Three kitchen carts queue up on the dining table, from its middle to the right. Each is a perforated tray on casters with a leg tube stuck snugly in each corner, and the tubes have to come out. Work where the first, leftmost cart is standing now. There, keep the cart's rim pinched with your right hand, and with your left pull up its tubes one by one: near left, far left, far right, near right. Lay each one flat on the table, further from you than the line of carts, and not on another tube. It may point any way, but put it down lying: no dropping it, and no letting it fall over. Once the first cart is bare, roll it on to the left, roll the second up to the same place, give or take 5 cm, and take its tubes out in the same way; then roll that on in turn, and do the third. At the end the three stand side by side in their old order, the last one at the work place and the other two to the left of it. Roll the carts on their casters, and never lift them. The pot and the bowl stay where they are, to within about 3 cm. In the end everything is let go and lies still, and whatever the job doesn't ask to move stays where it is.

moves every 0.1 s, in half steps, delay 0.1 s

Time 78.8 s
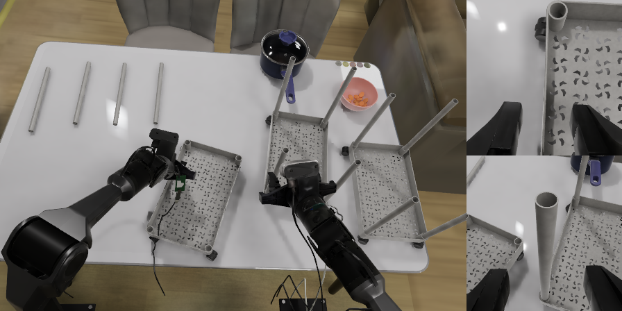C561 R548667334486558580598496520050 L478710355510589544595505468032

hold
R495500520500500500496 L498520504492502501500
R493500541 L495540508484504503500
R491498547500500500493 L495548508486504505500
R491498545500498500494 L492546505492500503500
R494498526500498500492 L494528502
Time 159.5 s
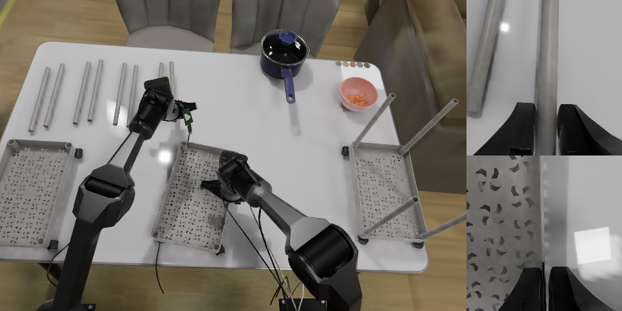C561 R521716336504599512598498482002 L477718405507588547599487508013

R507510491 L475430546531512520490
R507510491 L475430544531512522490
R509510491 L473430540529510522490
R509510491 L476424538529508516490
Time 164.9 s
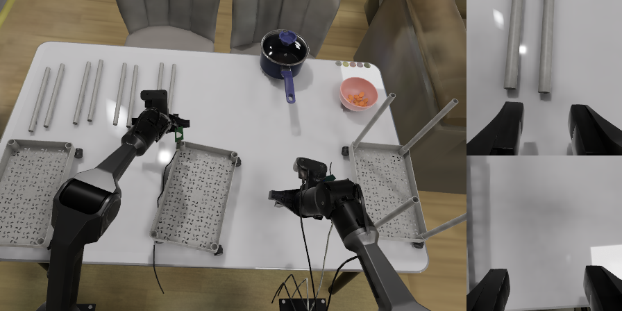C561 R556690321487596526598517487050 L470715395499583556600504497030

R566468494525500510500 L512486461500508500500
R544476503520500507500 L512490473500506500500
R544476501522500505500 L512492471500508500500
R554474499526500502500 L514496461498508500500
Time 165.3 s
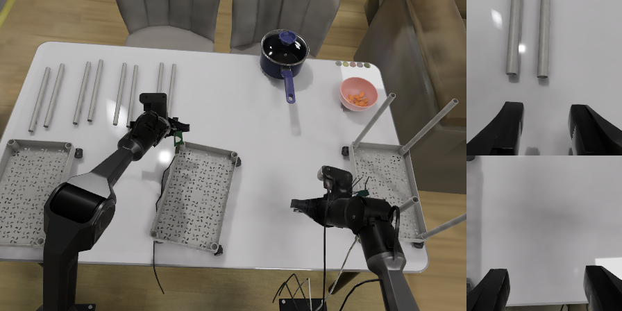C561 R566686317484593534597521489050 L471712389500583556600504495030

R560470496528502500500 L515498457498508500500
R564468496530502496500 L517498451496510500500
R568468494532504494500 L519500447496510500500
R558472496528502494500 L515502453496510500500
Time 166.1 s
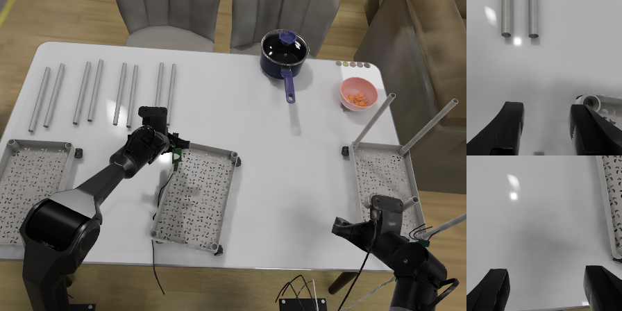C561 R587678308494581558599513492050 L472707373503585553599504488030

R566464502529508486500 L520518445492510503500
R553472509523506490500 L517520455492508503500
R553470513525504490500 L515524457492508501500
R555470514526506494500 L513526457490508501500
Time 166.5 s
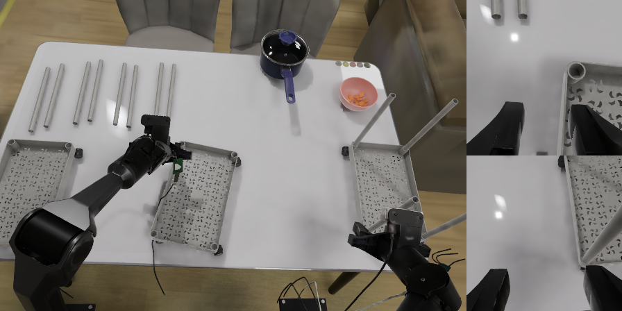C561 R595674305503575566600504491050 L474707366505586551598505483030

R559468514526506494500 L513528457490508503500
R543474517522504497500 L514526469492508503500
R537476520520504501500 L512526473492506503500
R537478522520504503500 L508528473492506503500
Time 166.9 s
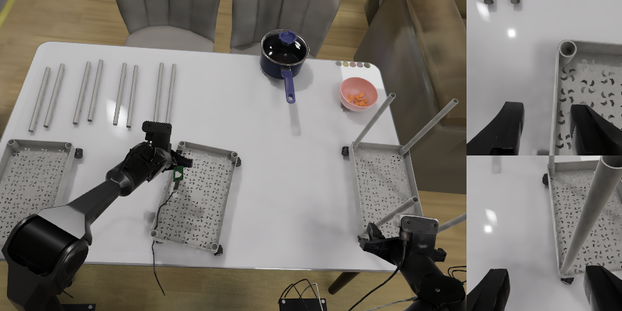C561 R602671304509568572599497490050 L475707361506587549598504481030

R537478522520504505500 L508528473492504503500
R535480522518502505500 L508530475492504503500
R533480522518502505500 L509528479492504503500
R533482522518504507500 L507528482492504503500
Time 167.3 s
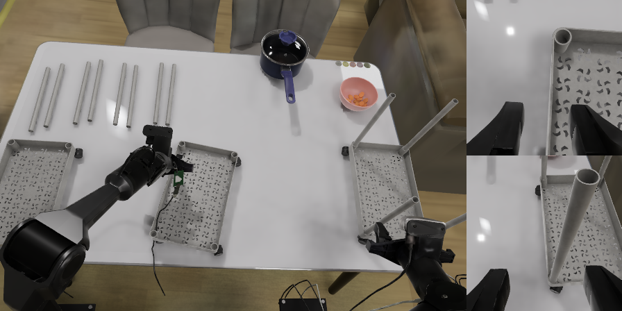C561 R605668304512564576599493490050 L476707358506587548598505479030

R533482522519504509500 L507530482492504503500
R533484522517504511500 L507530480492504503500
R529488520515504511500 L507530484492504503500
R523488521513504511500 L507528488494504502500
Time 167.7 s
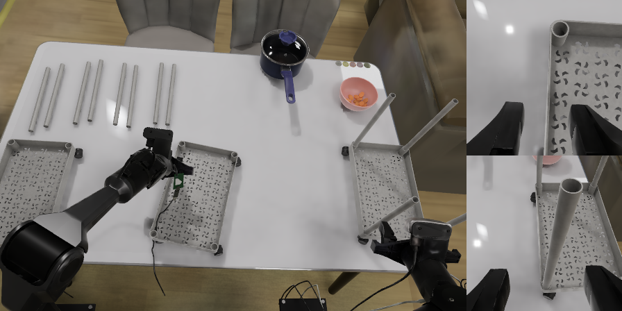C561 R607667304514561578599491490050 L476707356507588547597504478030

R521488521513504511500 L505528490494502502500
R519490521513504513500 L505528492494502502500
R519490521513504513500 L506526494494502502500
R519490521513504513500 L506526494494502502500
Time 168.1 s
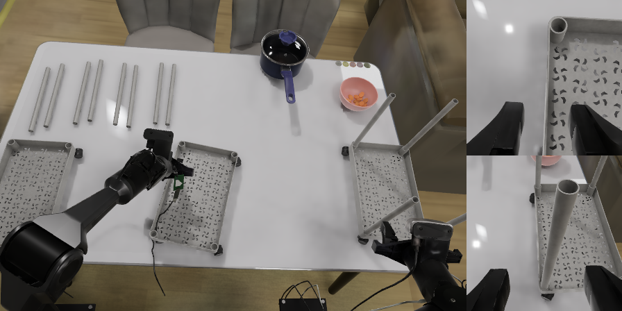C561 R608667304514560579599491490050 L476707355507588547597504478030

R517490517511504509500 L504526496494502502500
R511488511508502505500 L502522496
R509488507 L502514498
R506490504 L502506498
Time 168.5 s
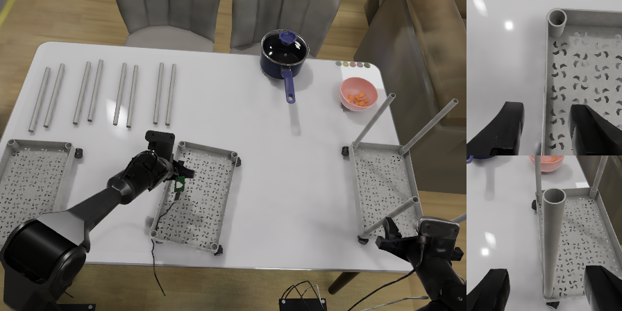C561 R609667306511558581599497488050 L477710354506589545597505477030

R502494502
hold
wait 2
R503500520500500500496 L498522500492500501500
R507502540 L498542498482500503500
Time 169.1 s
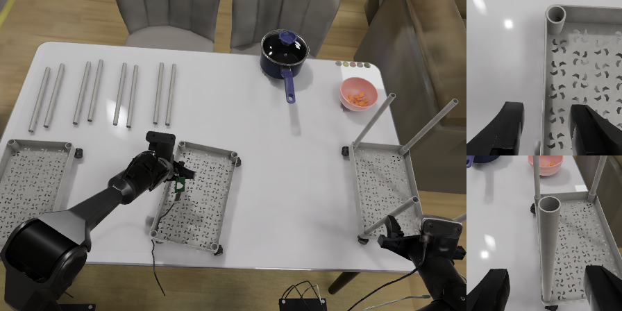C561 R610666307512557581599497488049 L477710354506589544597505477030

R509502548498502500493 L496550500484500503500
R509500546498504500495 L494546500490498503500
R508500530498504498493 L492528501
R505502514498504498494 L492512503
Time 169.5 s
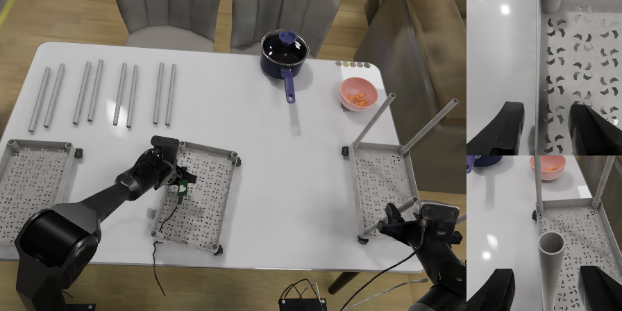C561 R611666314510557581599498489041 L478718353506593537597504475030

R502500504500502496460 L492502503500496500471
R502498500498500496462 L492500503500498500471
R502500498498500496478 L492500503500498500485
R500500498498500498487 L492500503
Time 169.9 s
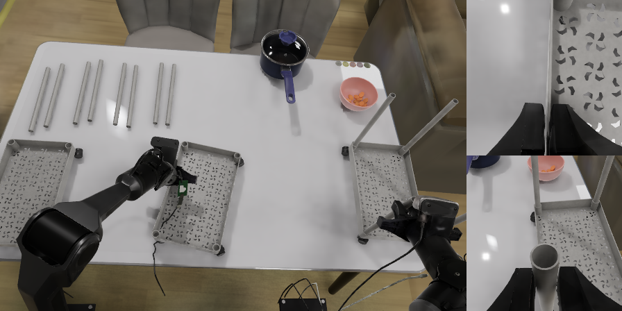C561 R611666316511557581599498488014 L478719353506593537597504475002

R500500496498500496487 L492500501
R500500498498500496487 L492500501
R500500498 L480502501
L470504500500498502499
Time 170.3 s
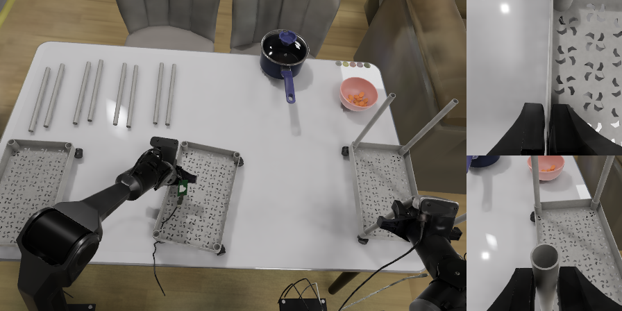C561 R611666316511558581599498488013 L478719353506593537597503477002

R488502501 L450506497500496502499
R474504506 L436508496
R451504513 L423508493500498504499
R431504520 L417510491500498504499
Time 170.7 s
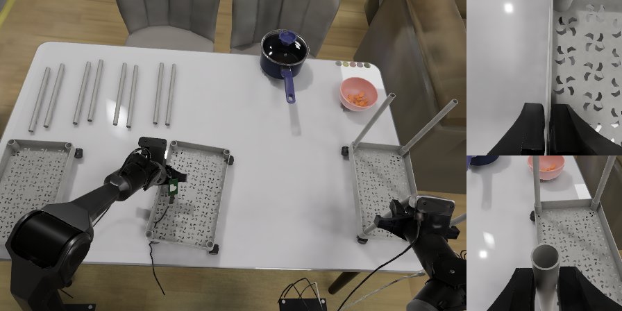C561 R609666316512558581599496488013 L470719353505592538598502481002

R421504523 L415510489498498504499
R421504525 L415512489498500504499
R425502525502504502490 L417512487496500504499
R427502525502506502490 L417512485496500504499
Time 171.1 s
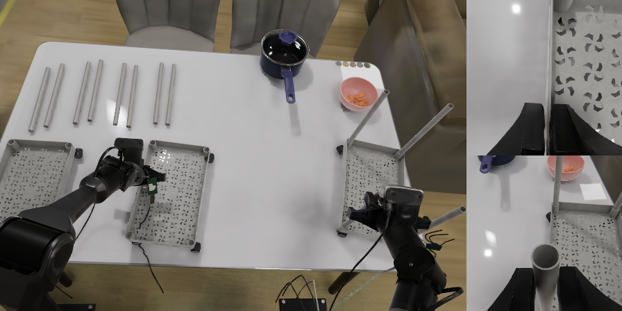C561 R595666321510558581599496490013 L456719353504592540599502485002

R427502525504506500490 L419514485496500504499
R430502527504506500490 L419514485496498504499
R457502519 L447512487496502504499
R457502523 L447512487496502504499
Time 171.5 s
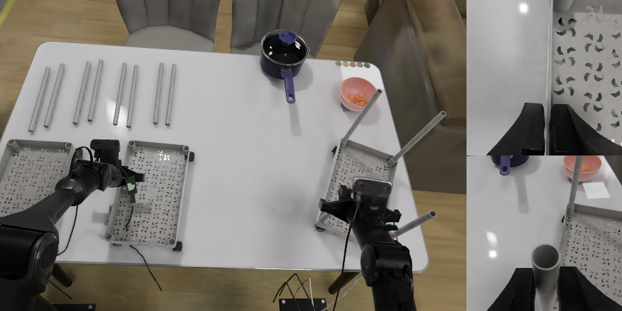C561 R582666324511558581599498488013 L442719352502592540599502489002

R446502528 L437514486494502504499
R432500532 L425514485494500504499
R428498535504500494490 L419514483494500502499
R428498535502500494490 L425514483494500502499
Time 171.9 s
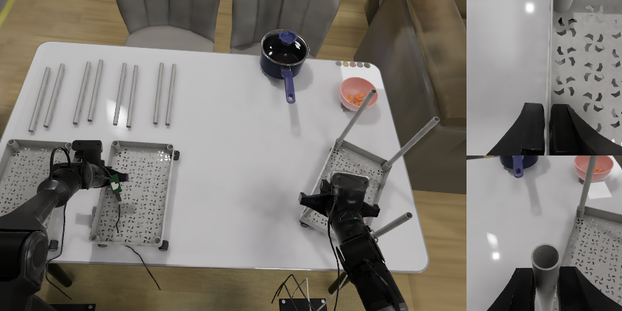C561 R571666328511558581599499487013 L431719351500592540600503493002

R436502532501502492490 L435512482
R458502525501502492490 L457512485496504502499
R465500520503502492490 L473510486494506502499
R471500518503500490490 L483510489494506502499
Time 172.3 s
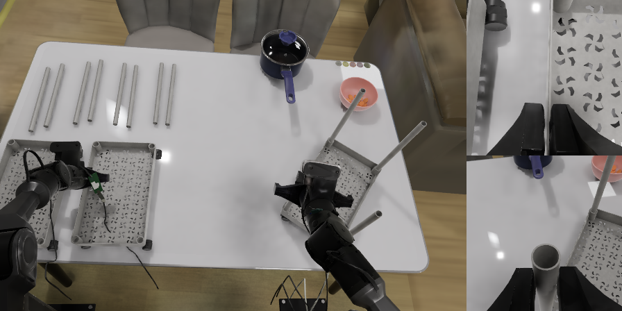C561 R560666332510559580599500487013 L421719350499592540600503496002

R473500518503500490490 L487508491496506502499
R479500517503500490490 L491508491496506500499
R485500515505502490490 L493510490494506500499
R495500510505502488490 L497510492494506500499
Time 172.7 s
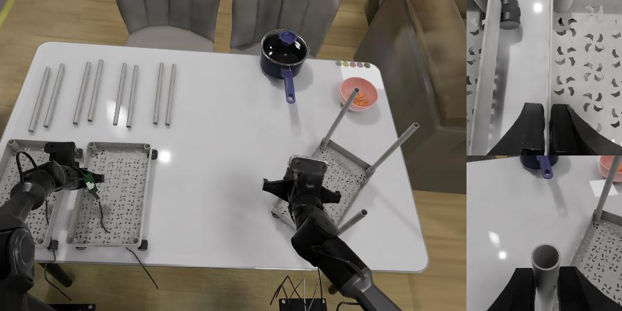C561 R554666334510559580599501487013 L418719350499592540600503496002

R499500510505500488490 L501510492496506500499
R499500510503500488490 L504510494496506500499
R495500512503500488490 L506510494494506500499
R495500512503500488490 L506510494494506500499
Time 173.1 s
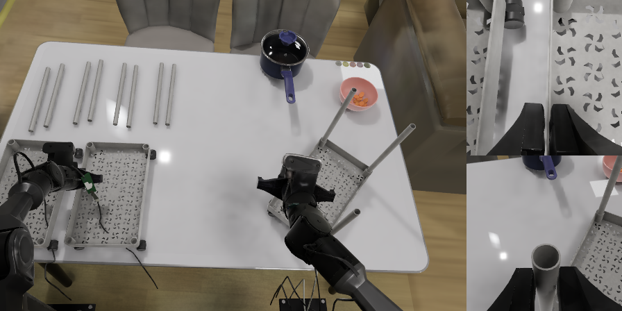C561 R551666335510559580599501487013 L417719349498592540600503496002

R499500510505500488490 L506510494496506500499
R505500508505500488490 L506508494496506500499
R508500505505500488490 L506508494496506500499
R510500505505500488490 L504508494496504500499
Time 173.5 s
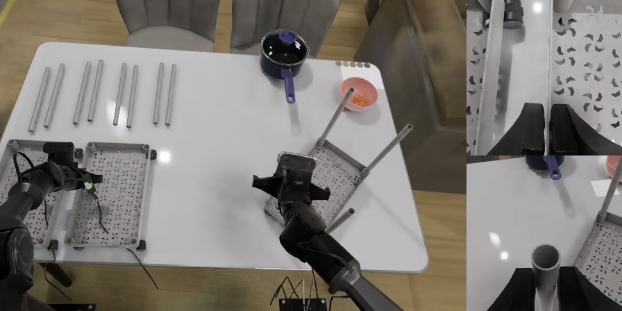C561 R549666336510559580599501487013 L417719349499592540600503495002

R510500505505500488490 L502508494
R510500505503500488490 L502508494
R512500505503500488490 L502506494
R512500503503500488490 L502506496
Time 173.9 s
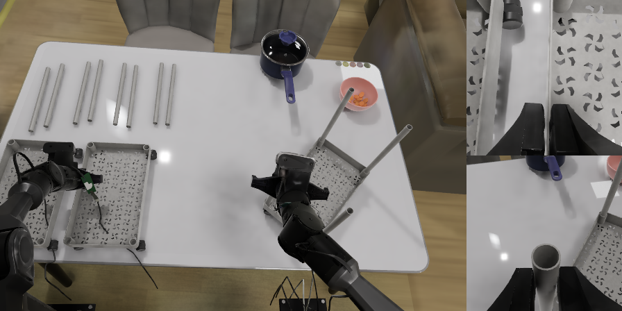C561 R549666336510558581599501487013 L417719349499592540600503495002

R512500503501500490490 L502506496
R508500501501500492490 L502506496
R506498502 L502506496
R506500500 L502506496
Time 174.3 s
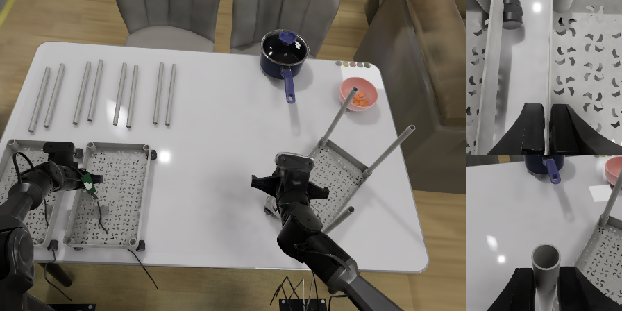C561 R549666336511557582599499487013 L417719349499592540600503495002

R504500500 L502504496
L500504496
L500504498
hold
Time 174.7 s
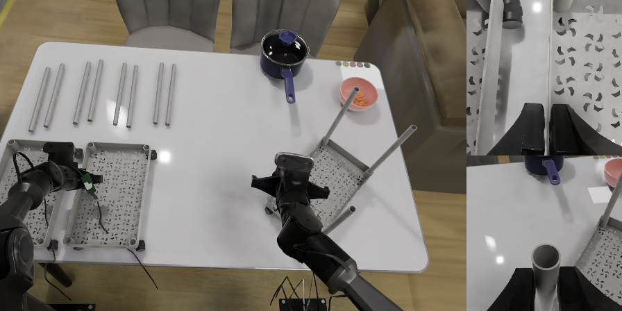C561 R549666337511557582599498488013 L417719349499592540600503495002

hold
hold
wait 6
R500500500500500502526 L500500498500500500533
R500498500500500502526 L500500498500500500533
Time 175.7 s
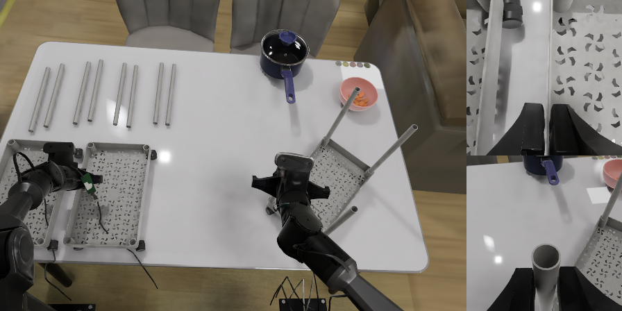C561 R550666336512557581599496488016 L417720349499592538600504493007

R500498500500500502519 L500492506504494498522
R494488504502500506500 L502492506504490494500
R492486505504498506500 L502492506504488494500
R492486505504498506500 L502492506504490494500
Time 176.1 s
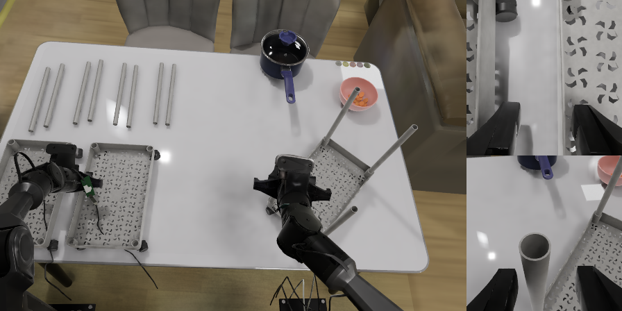C561 R551668336515558580599494486038 L417721348499593537599506488034

R492486505504498506500 L502492506504490496500
R491488493504498506500 L500478506506494498500
R491492479 L500464506508496497500
R491490458 L500444506514498499500
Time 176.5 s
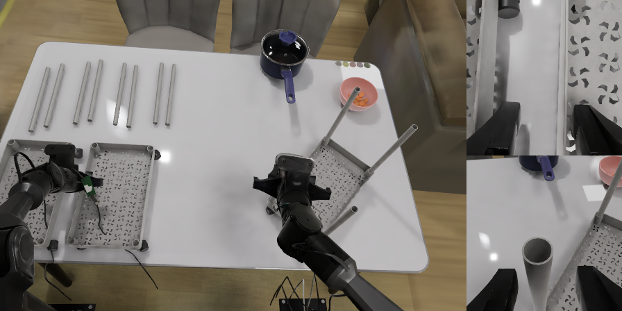C561 R550667336514558581599495487038 L417721347499593536600504492034

R494488444 L499422512522500501500
R511494447493502490494 L501418514524490494500
R525500456487502481494 L505424510521480487500
R540510471478500471500 L508438503515470479508
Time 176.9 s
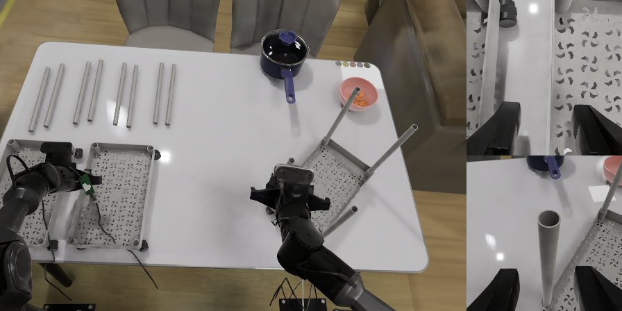C561 R549665329512558581599496488034 L419713347501591541600501494034

R547510483472498466500 L512444501512464475508
R558514498468498466500 L516450499510462471511
R565522510464500466500 L520452497508462469508
R569538520460502473500 L522454495506462470506
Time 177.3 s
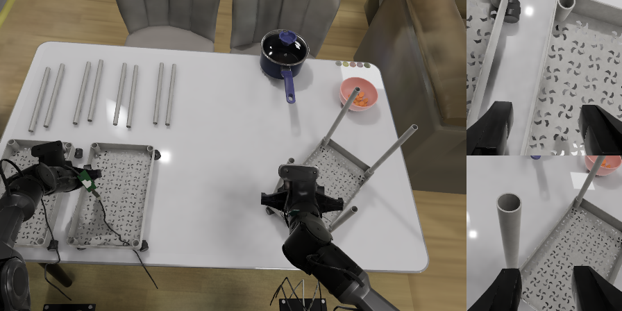C561 R557666327522566571597478490033 L422708345505590543598488513047

R572548525461504479500 L522456493506464470500
R549538517473504488500 L516464499507474480500
R547540513476508496500 L516466501507476480500
R553544515478512501500 L518464501507474478500
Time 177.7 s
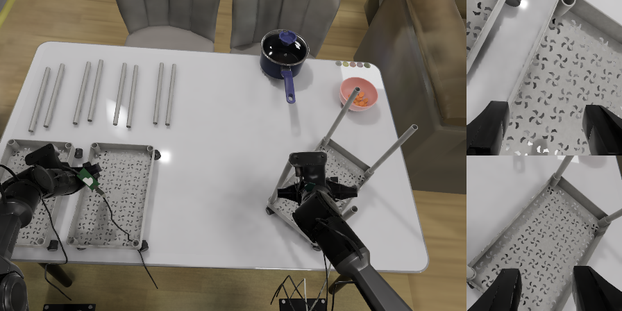C561 R568671330531576557594466493033 L426704342510590543591474531051

R547540513480512503500 L516466501507478480500
R547544513482514507500 L518464499507476478500
R549548513483520511500 L520462499504474476500
R541542511487518513500 L518464501505478480500
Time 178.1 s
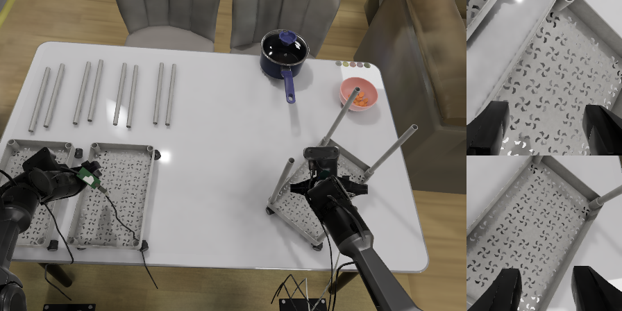C561 R577678331535582545593466488033 L430701340515588544583465543051

R541548509487522517500 L520464499505476478500
R545554511489528519500 L522462497504474474500
R535544510491524517500 L518466499505478478500
R534548506493526520500 L522464499504478476500
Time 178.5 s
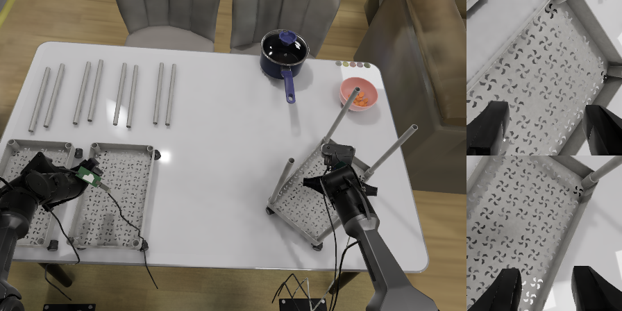C561 R586686332535588533593471477033 L433698338519587545572456554051

R538552504494530524500 L524462494502474474500
R528540502495524520500 L520468499503478478500
R528544500495528520500 L522466497502478476500
R530548500495530522500 L526466494502476472500
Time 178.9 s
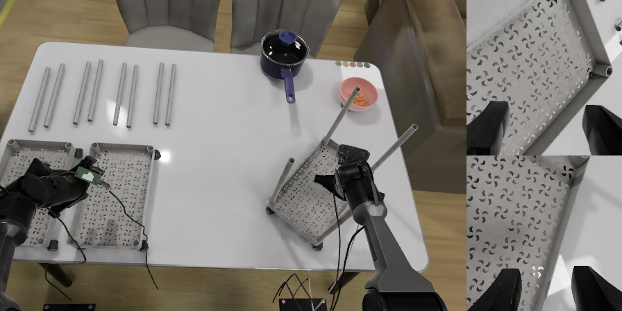C561 R593693332532592523590478463033 L437694336523585546559449563051

R522538499497526520500 L522468499503480478500
R518536497499526520500 L522470499500480476500
R514532497501526520500 L522470499501482478500
R514532499501526520500 L522470497501482478500
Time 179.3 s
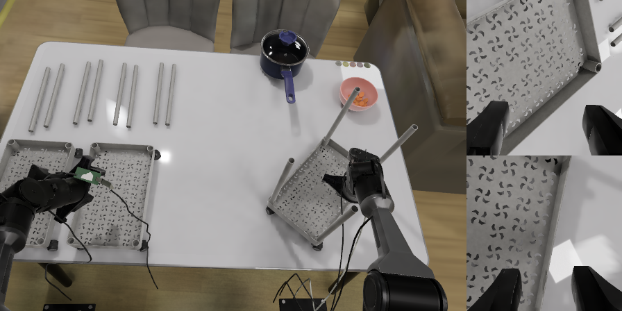C561 R598700331527595516586484452033 L440691334528583548545445570051

R508524497501522516500 L518474501503486482500
R504520498501518516500 L516476501503488484500
R500516498503516514500 L514476503503490484500
R500514500503516514500 L514476503501490484500
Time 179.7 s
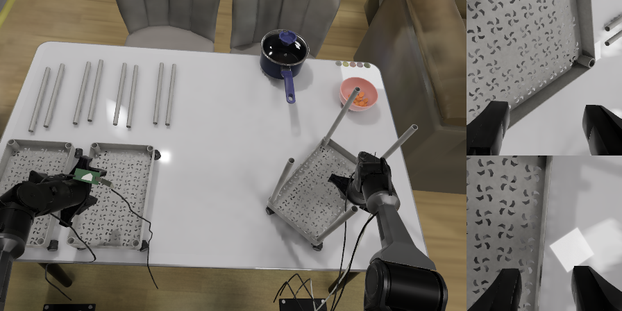C561 R602705331523597512581488443033 L442689332531582549535443574051

R498512500503514512500 L514478503501490486500
R498512498503514512500 L512478503501490486500
R498512498503514512500 L512478505503490486500
R498512498503514512500 L512478505503490486500
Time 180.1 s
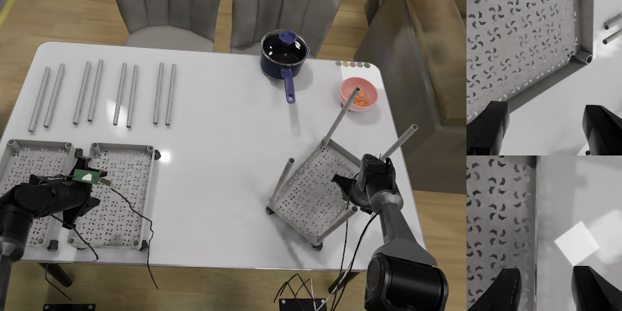C561 R603708330520597510578490439033 L444687331533581549528442577051

R494508498503512512500 L510482507503492490500
R490502501503508510500 L507484508504496494500
R488498501503506508500 L507486510504498496500
R486496501504506506500 L505486510504498496500
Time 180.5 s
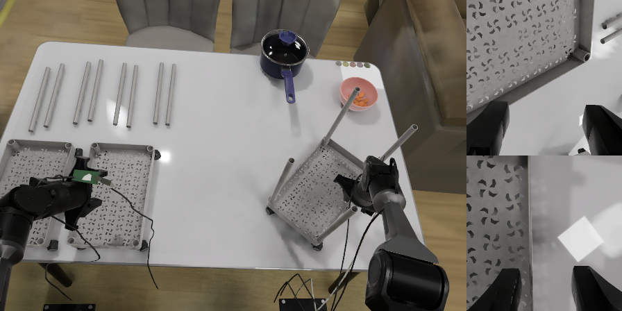C561 R604709330518598509576492436033 L445686331534580549524442578051

R486498499502506506500 L505486510504498496500
R486498499502504506500 L505486510
R488498499502504506500 L505486510
R490498499 L503488508
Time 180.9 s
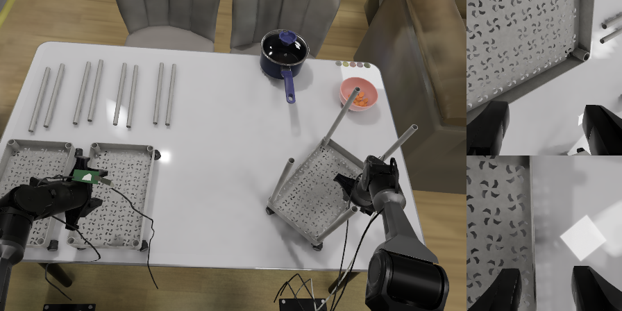C561 R604709330517598509575493435033 L445686331535580550523442578051

R494498498 L500492506
R496496496 L500496504
R498498496
hold
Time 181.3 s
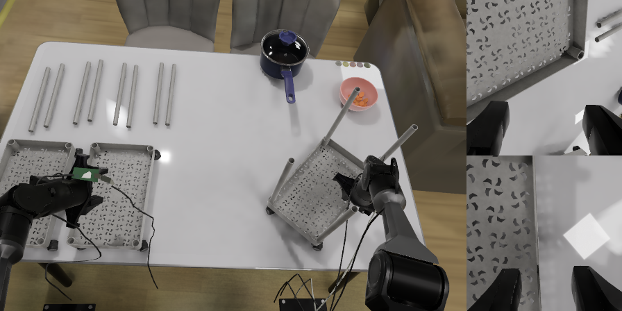C561 R603709330516598510575495434033 L446684332535579551522440577051

hold
hold
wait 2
R496520504494498506500
R492540507487498513500
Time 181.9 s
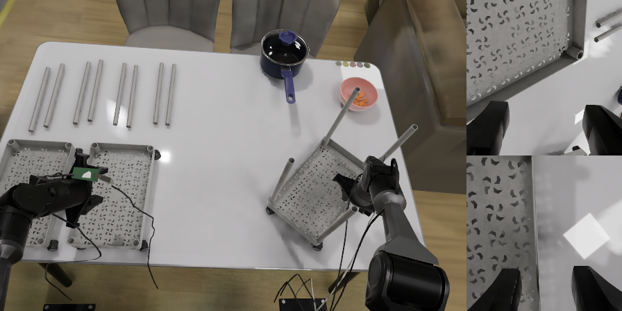C561 R603709330515598510575495434033 L446684332535579551522440577051

R494552506489498511500
R500554502490498507500
R504536500
R504524500
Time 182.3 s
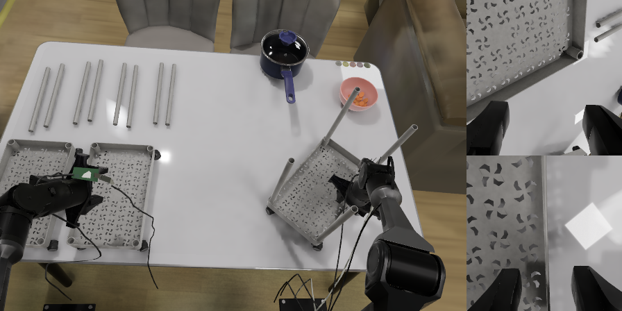C561 R601716331511599506575496434033 L446684332535579551522440577051

R504514498498500500467
R504510498498500500467
R504510498496500500482
R504510498
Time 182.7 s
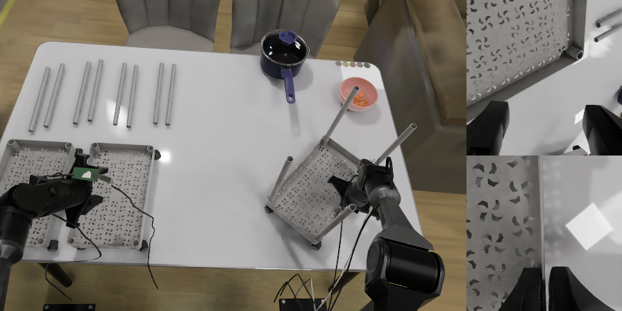C561 R601717331510599506575496434002 L446684332535579551522440577051

R504510496
R504508496
R490510499498496500498 L508494493497496492500
R476512498498494500498 L517490485493490484500
R448512497498488500498 L525484478490486477500
R422512499498484500498 L530480474488484473500
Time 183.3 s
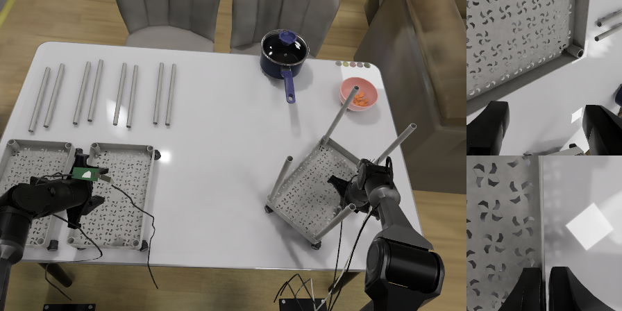C561 R600717332510599506575496434003 L447684331537578550517441579051

R433512494496484500498 L525484478493490480500
R429512487494482500498 L527484476491490479500
R421512483492480501498 L530484474488488477500
R437512482492484501498 L527488476491490481500
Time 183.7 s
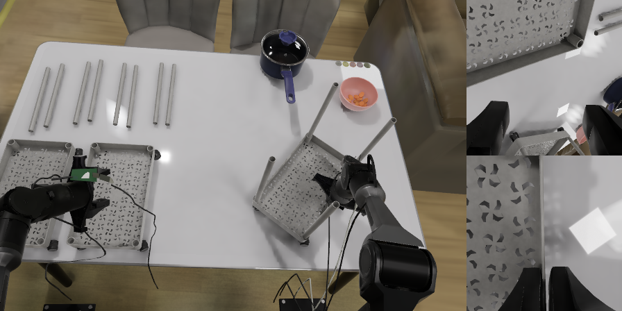C561 R590717334510599509579498439002 L450680329542576550504443582051

R429512481492482501498 L528486474489490479500
R421512481492484501498 L530484472486488475500
R437512480494488500498 L526490474489490479500
R431512480494486500498 L530488472486490477500
